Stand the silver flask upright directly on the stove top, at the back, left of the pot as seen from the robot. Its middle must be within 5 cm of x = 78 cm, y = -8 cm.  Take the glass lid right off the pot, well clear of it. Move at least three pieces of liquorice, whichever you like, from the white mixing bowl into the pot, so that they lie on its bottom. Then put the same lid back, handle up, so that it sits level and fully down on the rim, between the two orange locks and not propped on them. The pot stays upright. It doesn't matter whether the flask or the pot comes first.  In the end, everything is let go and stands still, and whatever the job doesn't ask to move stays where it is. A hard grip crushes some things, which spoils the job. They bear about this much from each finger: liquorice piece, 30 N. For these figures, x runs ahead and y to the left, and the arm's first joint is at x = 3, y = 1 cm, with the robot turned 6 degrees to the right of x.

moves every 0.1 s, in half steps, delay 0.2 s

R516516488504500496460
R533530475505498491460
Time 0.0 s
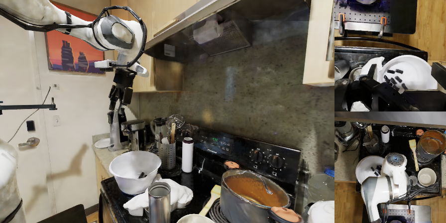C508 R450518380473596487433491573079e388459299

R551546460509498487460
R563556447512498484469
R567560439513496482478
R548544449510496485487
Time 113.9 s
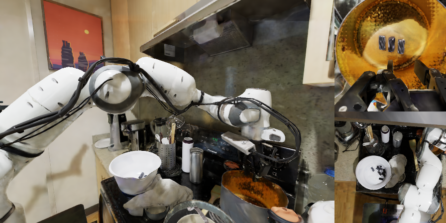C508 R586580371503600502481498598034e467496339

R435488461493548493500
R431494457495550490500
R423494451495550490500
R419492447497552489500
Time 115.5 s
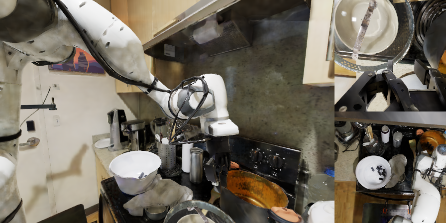C508 R543572342505599484574507567034e429462324

R460486478502528489500
R471488482504524490500
R476488484502522491500
R482488487502520491500
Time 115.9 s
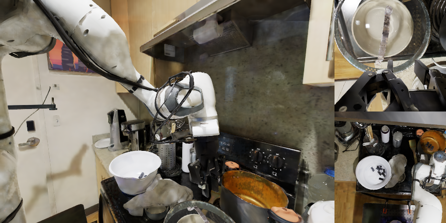C508 R533571337506598482585505552034e422459317

R488488489501516493500
R497488492500510494500
R499488492500508494500
R498488490500510494500
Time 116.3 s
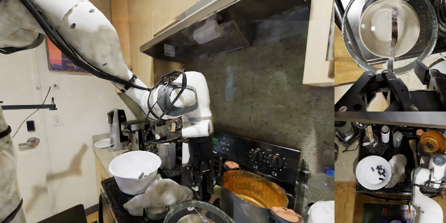C508 R529571335506598482590503544034e419458314

R497488489500510494500
R494488486498512496500
R499486489498508496500
R504486493498506496500
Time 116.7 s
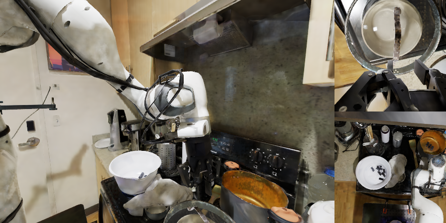C508 R527571334506598482592502539034e417458312

R508488494
R510488495
R511490497
R513488498
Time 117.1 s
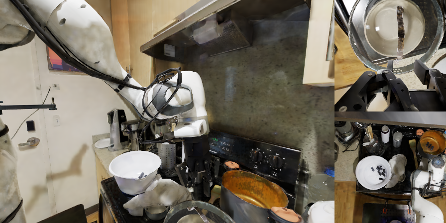C508 R526570333506598481593502537034e416458311

R513490498
R510492498
R510494498
R508496499
